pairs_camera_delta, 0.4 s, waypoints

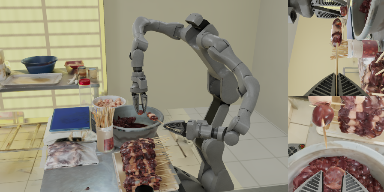R -19 91 1783, 7 98 16, -94 12 -32, 32. L 116 155 1557, -94 -11 33, 1 94 34, 2. Camera 905, 0 -94 -34

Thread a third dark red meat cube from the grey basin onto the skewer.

R: position x=+10 y=-16 z=-21 rotation rx=-0.2 ry=-8.7 rz=-3.0 grip=-1 | L: position x=+0 y=+0 z=+0 grip=-2
